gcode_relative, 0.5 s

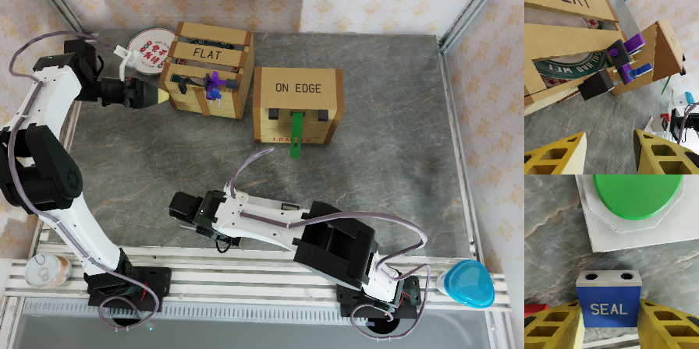R 129 73 13, 1 0 -100, -30 -95 -1, 37. L 433 235 167, 20 -88 -43, -51 -47 72, 37. Camera 10 -29 844, 32 2 -95, 3 -100 -1

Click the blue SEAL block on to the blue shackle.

T1 G91 G1 X7.5 Y3.8 Z46.5 A-2.0 B-11.8 C0.8 S0.0
T2 G91 G1 X-3.2 Y-14.0 Z20.9 A10.7 B-0.5 C4.7 S35.7
